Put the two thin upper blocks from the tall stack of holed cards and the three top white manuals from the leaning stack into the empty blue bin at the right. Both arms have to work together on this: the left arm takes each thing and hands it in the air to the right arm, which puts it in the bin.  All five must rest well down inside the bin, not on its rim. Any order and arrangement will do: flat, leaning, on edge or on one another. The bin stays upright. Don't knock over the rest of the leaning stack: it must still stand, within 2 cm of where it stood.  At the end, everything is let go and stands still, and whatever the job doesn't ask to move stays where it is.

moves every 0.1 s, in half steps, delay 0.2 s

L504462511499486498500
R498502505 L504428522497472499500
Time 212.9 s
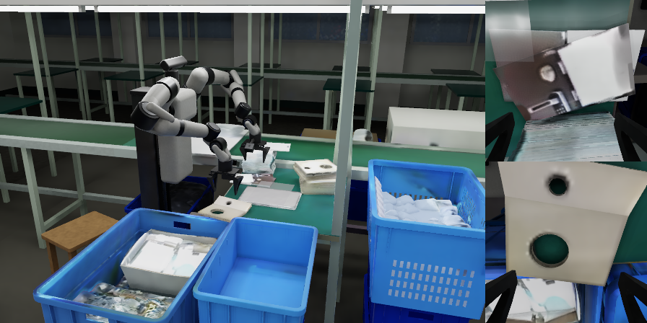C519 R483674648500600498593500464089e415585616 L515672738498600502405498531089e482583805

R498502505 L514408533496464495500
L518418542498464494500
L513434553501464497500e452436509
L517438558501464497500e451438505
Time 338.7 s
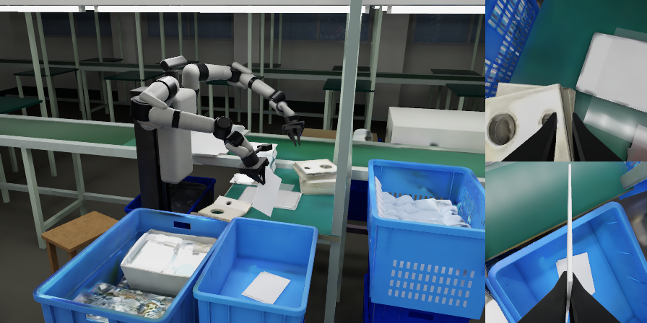C519 R520648609544589513570475433002e414578616 L564645713519576438402520494013e489575794

R498504484492506501499 L514508510509496495500
R501502485492504501498 L514506508509496495500
R501504478490506502499 L517510513511496494500
R499506473487508500499 L521510518514494493500
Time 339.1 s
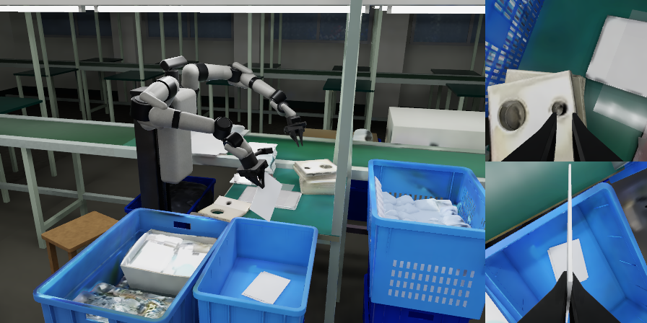C519 R519649604544590505567471431002e414578616 L567646715523579443403523493013e490574793

R497508469487510500499 L521512518514494493500
R496508467485510501498 L523510515514494493500
R498506482492506501499 L514506508509496495500
R498506484492506501499 L514506508509496495500
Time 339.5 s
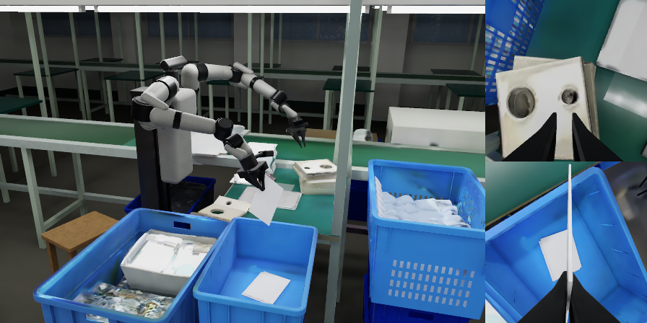C519 R519650598544590494563465430002e415579616 L572648719529583452404528491013e491574791

R497506474488508502499 L517508513512496493500
R496508467486510503498 L521512518514494493500
R497508469488510502499 L521512516514494493500
R500506470487508500499 L521510516514494493500
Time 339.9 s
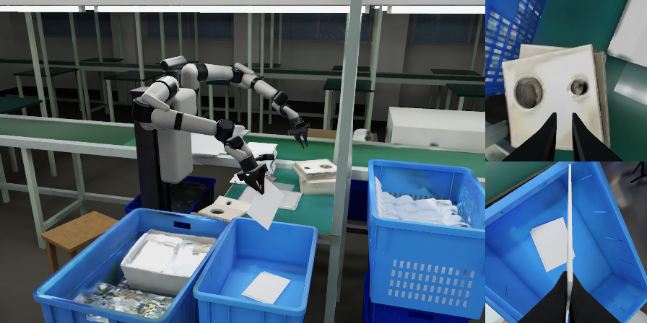C519 R518652593542590486560461430002e416580616 L575650722533585459406532491013e492575789

R499504481492506501499 L514504508509498495500
R498506482492506501499 L514504510509498495495
R497508475488508502498 L518508515512494493495
R495510468485510501499 L521512518514494493500
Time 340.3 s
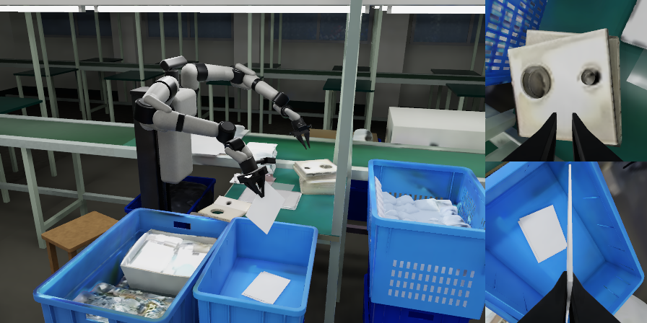C519 R518652589541588478557456430002e417581616 L578652724537587466407536491011e494575787

R495510470487510500499 L520512514514496493500
R497508469488508502499 L523510515514494493500
R498508482492506503499 L514506510509496497500
R498508484492506501498 L513506506509498495500
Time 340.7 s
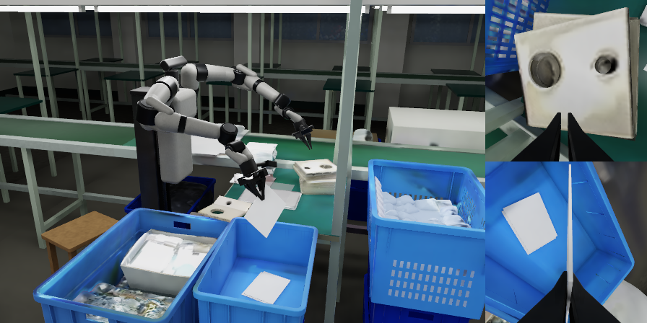C519 R518652583539586468553450431002e419582616 L581654728541588475409540490006e495576785

R497508480490506502498 L515508512511496494500
R495512474488508502499 L516510515512494493500
R495510476490508502499 L516510513511496494500
R497508480492506501499 L515510512511496496500
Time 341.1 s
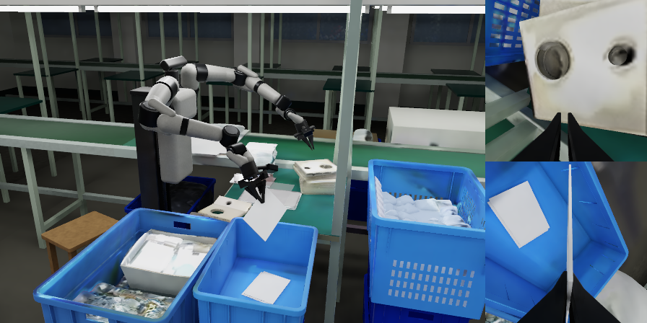C519 R517653579537584461550446432002e420583616 L584655730545588482410543490006e496577782

R496506482492506501499 L513510512509496497500
R496506482492506501499 L511508507509498497500
R498506490 L506508504506500498500
R499506496 L506508504506498498495
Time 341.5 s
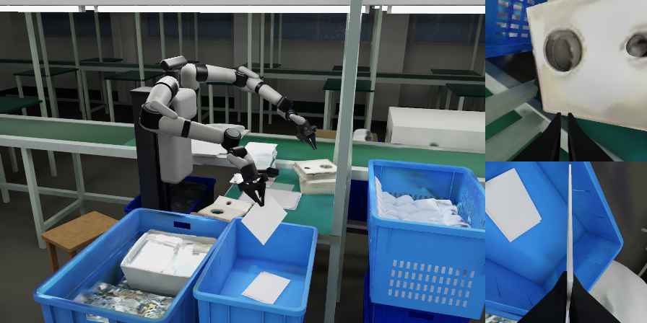C519 R517654574535582454547442434002e422585616 L587655732548587490412547491006e498578779

R497504499 L507508508507498495495
L507510508507498495500
L505512509506498498500
L506510511506496498500
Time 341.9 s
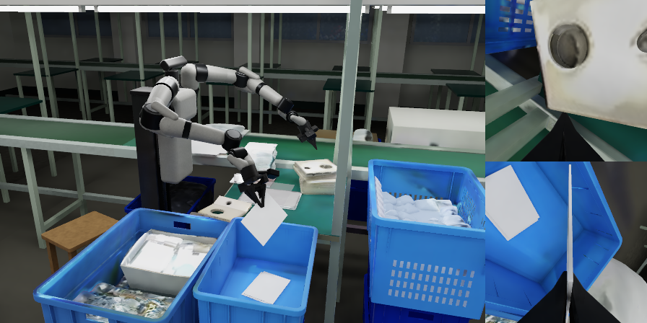C519 R517654574535581454547442434002e422586616 L589656733549587493413549491000e498578778

L507510508508498497500
L507510506508498497500
L507510506506498498500
L507510506506498498500
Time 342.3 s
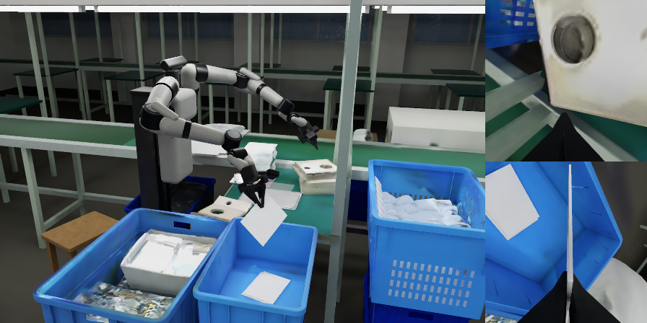C519 R517655574534581453547442434002e422586616 L590657735551586497414550491000e499579777

L507508508508498497500
L507508506508498497500
L507510506506498498500
L507510508506498498500
